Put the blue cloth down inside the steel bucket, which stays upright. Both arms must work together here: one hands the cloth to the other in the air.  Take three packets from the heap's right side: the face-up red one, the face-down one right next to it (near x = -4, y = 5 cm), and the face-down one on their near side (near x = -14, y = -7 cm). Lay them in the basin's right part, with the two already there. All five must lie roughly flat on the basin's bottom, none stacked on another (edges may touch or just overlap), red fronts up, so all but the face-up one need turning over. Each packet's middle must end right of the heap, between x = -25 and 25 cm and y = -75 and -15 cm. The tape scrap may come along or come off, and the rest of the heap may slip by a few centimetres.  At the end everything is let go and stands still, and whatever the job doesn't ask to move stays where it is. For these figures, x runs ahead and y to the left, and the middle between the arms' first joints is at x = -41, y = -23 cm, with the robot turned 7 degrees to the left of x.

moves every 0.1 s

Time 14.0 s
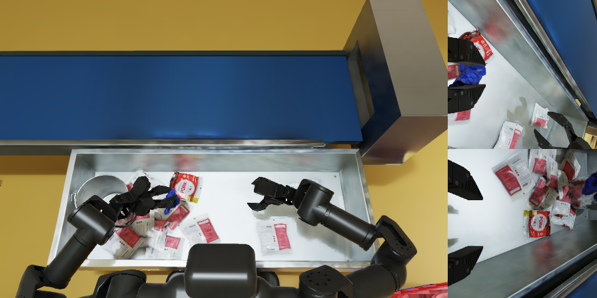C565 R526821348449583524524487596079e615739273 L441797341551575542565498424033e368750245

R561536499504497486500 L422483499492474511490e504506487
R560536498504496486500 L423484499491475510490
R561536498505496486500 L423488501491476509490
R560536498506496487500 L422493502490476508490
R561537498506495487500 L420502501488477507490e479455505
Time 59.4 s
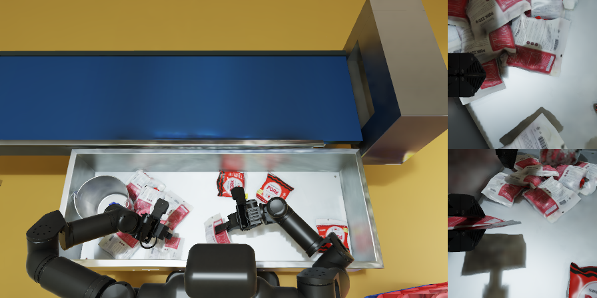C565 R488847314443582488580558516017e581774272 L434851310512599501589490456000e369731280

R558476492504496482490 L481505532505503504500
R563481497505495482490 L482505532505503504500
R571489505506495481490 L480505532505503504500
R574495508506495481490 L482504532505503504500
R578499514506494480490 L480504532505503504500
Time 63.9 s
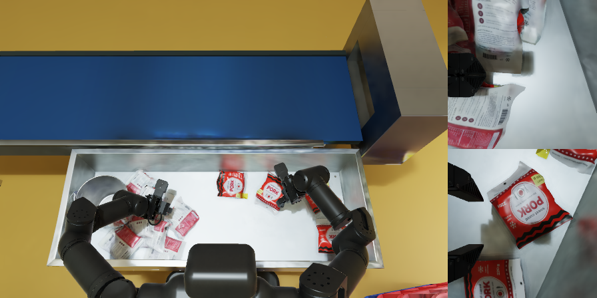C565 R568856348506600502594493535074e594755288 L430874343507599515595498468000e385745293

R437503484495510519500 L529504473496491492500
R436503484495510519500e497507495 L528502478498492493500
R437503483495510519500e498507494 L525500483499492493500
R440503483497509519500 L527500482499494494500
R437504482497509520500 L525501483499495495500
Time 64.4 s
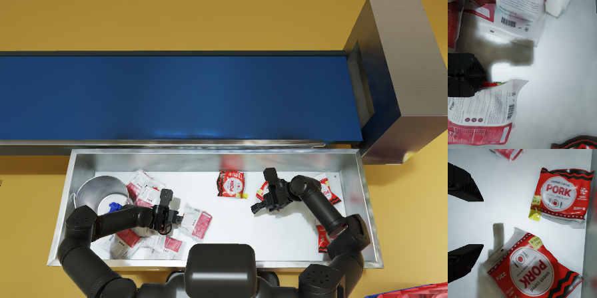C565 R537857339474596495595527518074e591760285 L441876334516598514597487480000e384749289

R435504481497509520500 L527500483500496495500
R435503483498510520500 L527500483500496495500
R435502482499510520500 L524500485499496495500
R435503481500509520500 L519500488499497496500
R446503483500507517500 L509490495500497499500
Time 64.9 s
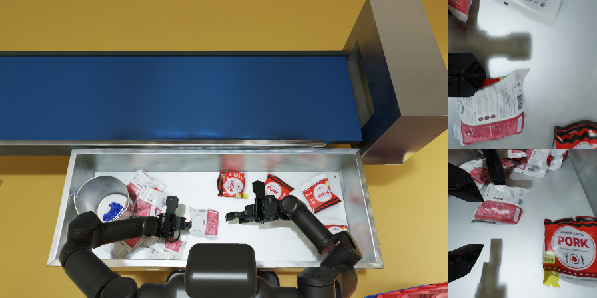C565 R503859329439580499580561501074e587770274 L452876327521597515597480487000e384753287

R458503486500506513500 L502480498500497501500
R479501495501504507500 L502469504501496501500
R493500498 L506462507501496501500
R501499504 L521471508
R501498504 L532482509
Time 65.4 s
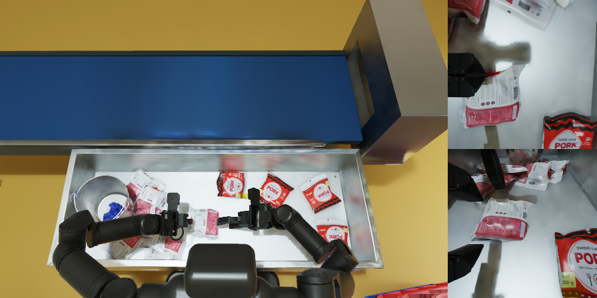C565 R492860324430571502571570497074e585773269 L455864328517597516598484493000e380748286

R502498504 L523492505
R502499504 L508496504
R502500503 L500499502
R501500502 L500498502
R501500502 L500498502
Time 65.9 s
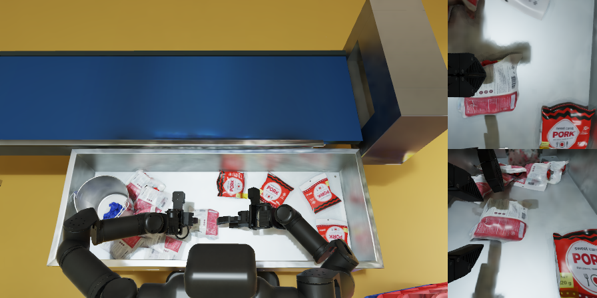C565 R492859325430572503571570497074e585773269 L461862328518597516598483493000e383749288

L500499502
hold
hold
hold
R497508501500500503485 L498509502
R494516501500500506485 L496519503
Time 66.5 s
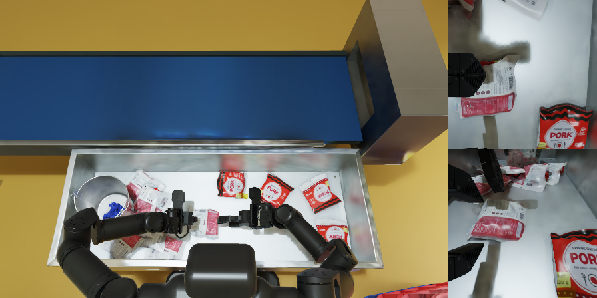C565 R492861326428569504569572497068e584774270 L460864330519597517598482493000e383750288

R489525499500500508489 L497522500
R486529500500500510500 L498520497
R486524499499500506500 L500515498
R487517499 L500512498
R481507501 L500508497
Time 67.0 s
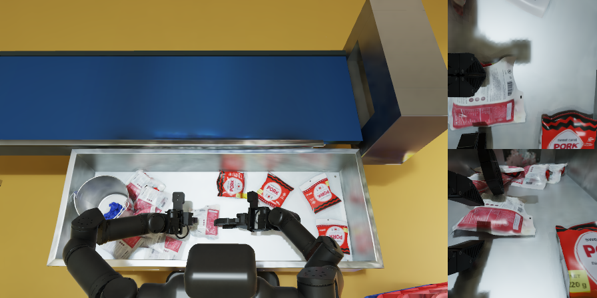C565 R487872327422562504562578497060e575776274 L460871331519597517598482493000e386753289

R478503500 L500505497
R477499500 L500503496
R479497499 L500503496
R481495499 L500503496
R482493500 L500503496
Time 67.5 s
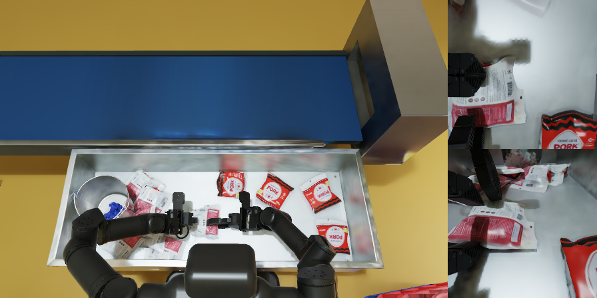C565 R478872327422563503563578497060e569777275 L460871331519597517598482493000e387753289

R484492500 L500502497
R485492501 L500502497
R488493500 L500502497
R491494500 L500502497
R494496500 L501501497
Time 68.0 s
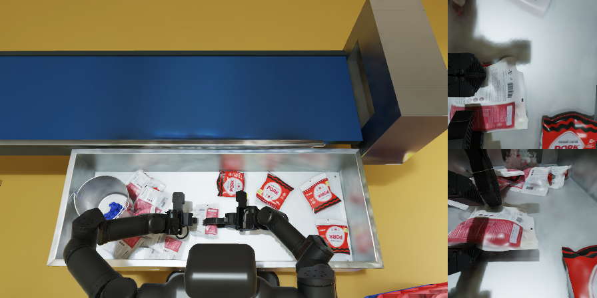C565 R475871327422563503563578497060e568777275 L459872331518597517598483493000e387753289

R494497500 L501501497
R494497500 L501501498
R495496500 L501501498
R496497500 L501501498
R497498500 L501500498
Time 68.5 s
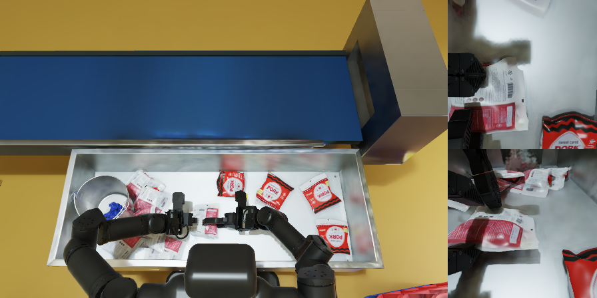C565 R474870327422562503562578497060e568777275 L459872331518597517598483493000e387753289

R498499500 L501500498
L501500498
L501500498
L501500498
L501500498
R500500500500500500460 L501498498
R500500500500500500460 L501496498
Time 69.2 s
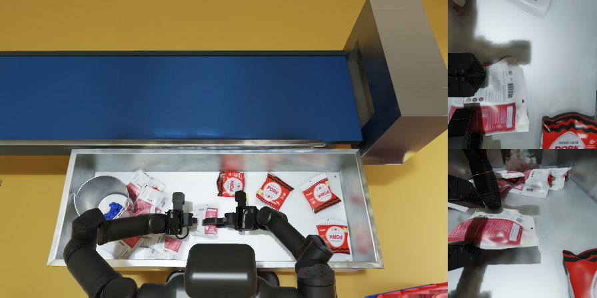C565 R474870327422562503562578497044e568777275 L459872331518597517598483493000e386753289

R499498500500500500460 L498486498
R498495499500500501465 L495477499
R500492499500500500473 L485465503
R503492499500500500475 L477457507
R504486501500500500475 L470456509
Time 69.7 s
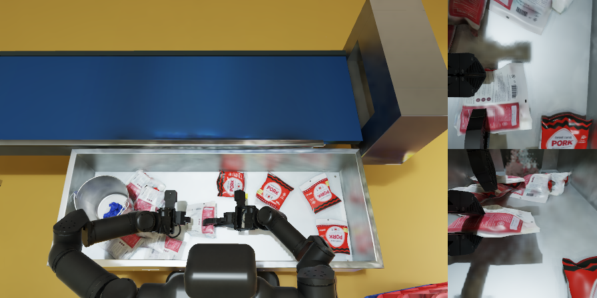C565 R473867327421561503561579497025e569777274 L453860329518597515598483493000e378745285

R504482500500500499476 L467458508
R503480501 L472469508
R503481500 L481479507
R503490500 L492488504
R503498500 L497494505
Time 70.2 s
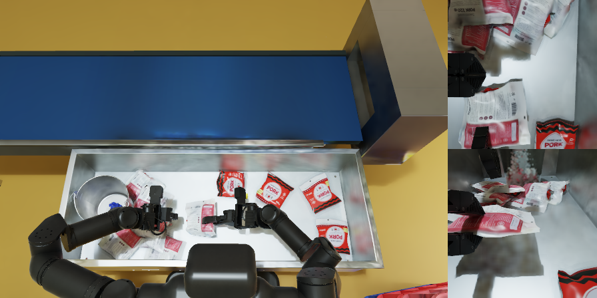C565 R473858327421561503561579498025e573777272 L441848330518597516598483493000e370736278

R504502499 L501496503
R504502500 L501497503
R503502500 L500497504
R502501500 L500497504
R502501500 L500498503
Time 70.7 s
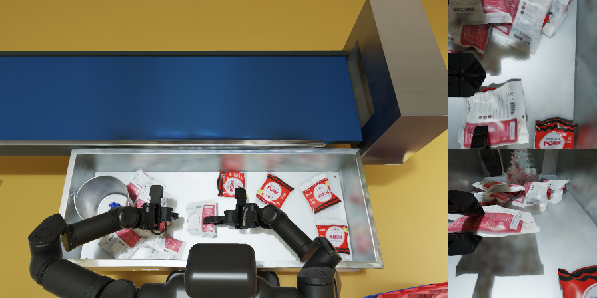C565 R473858327421562503562579497025e573777272 L441847330518597516598483493000e370736278

hold
hold
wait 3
R505492497500500495490
R510483493499500490490
R517472489499500487490
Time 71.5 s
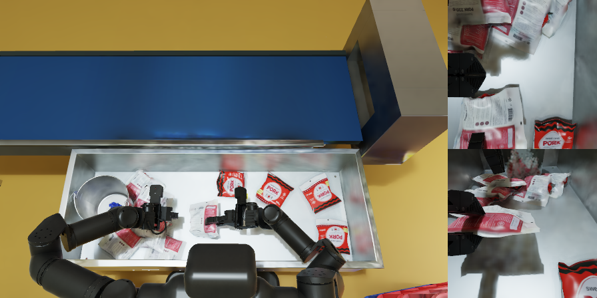C565 R477855325429570503570571496025e577777270 L441847331518597516598483493000e370736278

R524468486500500483490
R532467486500500482490
R535467485500500482490
R543473486500500481490
R546477484499499482490
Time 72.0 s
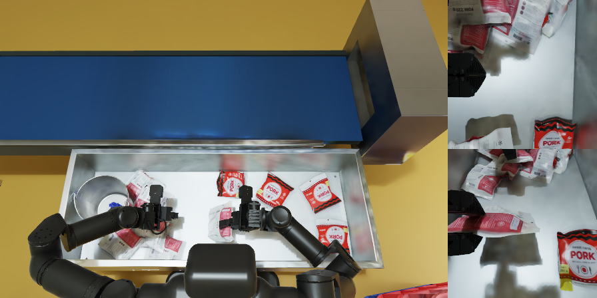C565 R497840317458591502590542496025e587774264 L441847331518597516598483493000e370736278

R552487486499500481490
R555493487499500481490
R557497487499500481490
R558498488499500480490
R559499489499500480490e526477506
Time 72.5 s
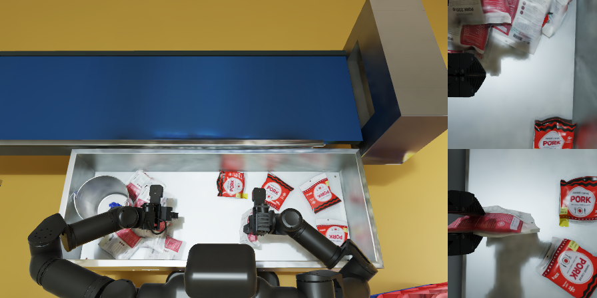C565 R526837311492600500600508495024e597767264 L441847331518597516598483493000e370736278

R558501489499499480490e526474509
R560502493499499479490
R555503494499499480490
R553509496499499479490
R552514498499499479490
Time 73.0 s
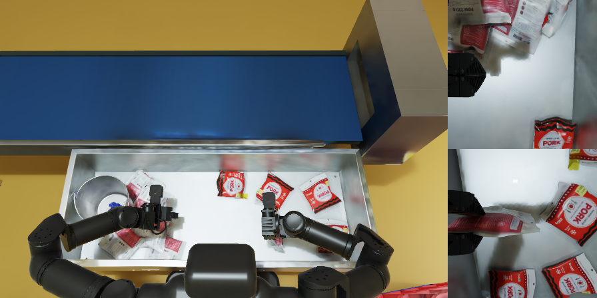C565 R551839308523597499597477496024e607753272 L441847331518597516598483493000e370736278

R548520501499499479490
R544524504500500478490
R535527506500499478490
R528527508499498478490
R520523508499499482490
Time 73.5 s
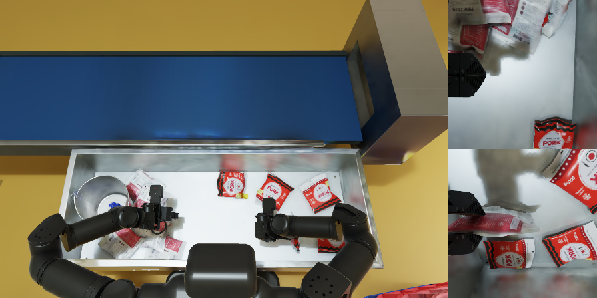C565 R570852308557582497582443496024e597748291 L441847331518597516598483493000e370736278

R514518508500499485490
R508510505501499491490e478502516
R504503503501499497490
R503500502
R502500502
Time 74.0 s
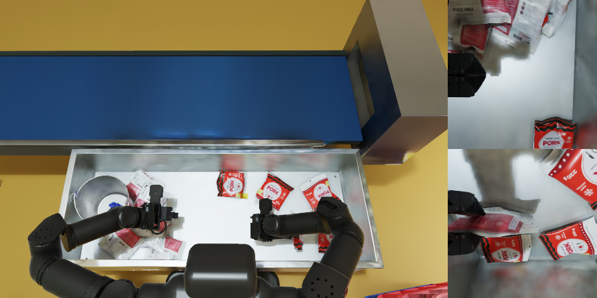C565 R573857310566575498575434497024e588749298 L441847331518597516598483493000e370736278

R503500501
R503500501
R502500501
hold
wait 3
R500501500500500500540
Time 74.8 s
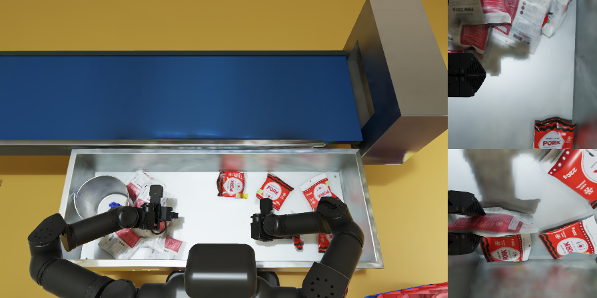C565 R574857310567574498574433497026e587749298 L441847331518597516598483493000e370736278

R500503500500500500540
R495512500500499500540
R491521499499499500528e476505512
R488526498499500500515e470507513
R489526503500499499507
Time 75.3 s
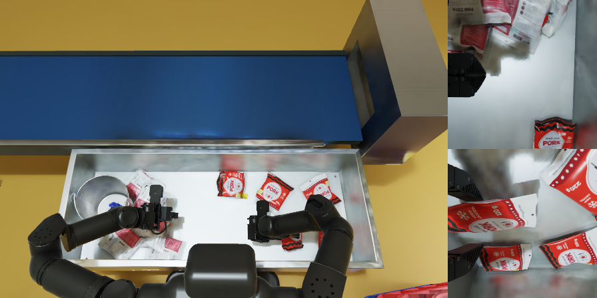C565 R570865311567575498575433497073e579751301 L441847331518597516598483493000e370736278

R486525502
R483525498
R477515498
R472505499e473504506
R470495500500500504500e485493510
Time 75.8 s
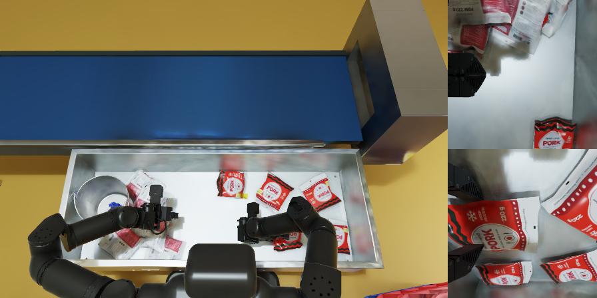C565 R560872311566575497575434497074e569756301 L441847331518597516598483493000e370736278

R473488503501499507500
R482472502501500515500
R488459501501500523500
R491448503502501523500
R488443503502501520500
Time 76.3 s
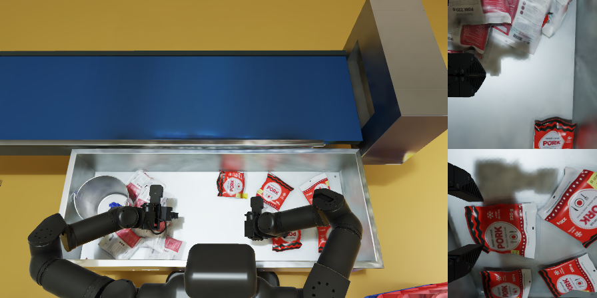C565 R552855311541591498591459497074e587740303 L441847331518597516598483493000e370736278

R483439504501500515500e538456493
R481436505501500511500e526459495
R482445506501499507500
R487455505501500505500
R492476503501500503500
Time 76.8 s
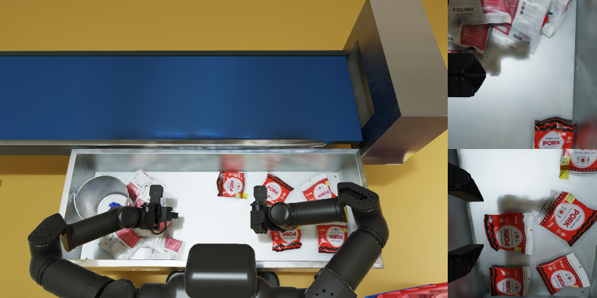C565 R545829312527596499596473496074e599725301 L441847331518597516598483493000e370736278

R497492501
hold
hold
hold
hold
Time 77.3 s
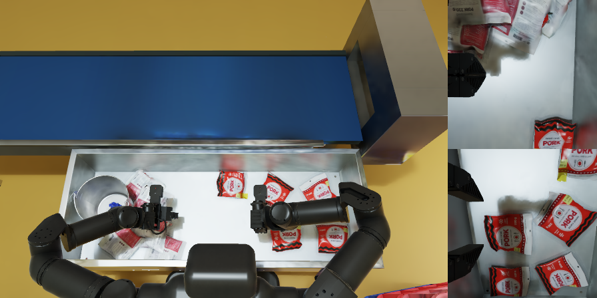C565 R544828312526596500596474496074e599724300 L441847331518597516598483493000e370736278

hold
hold
hold
hold
hold
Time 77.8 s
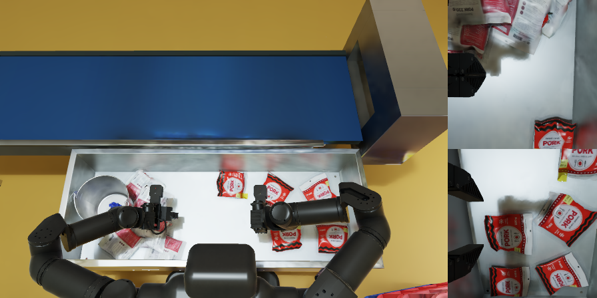C565 R544828312526596499596474496074e599724300 L441847331518597516598483493000e370736278

hold
hold
hold
hold
hold
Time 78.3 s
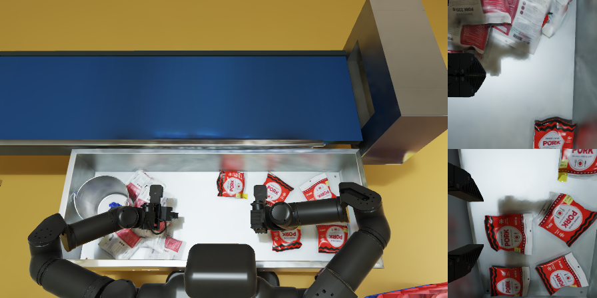C565 R544828312526596499596474496074e599724300 L441847331518597516598483493000e370736278

done
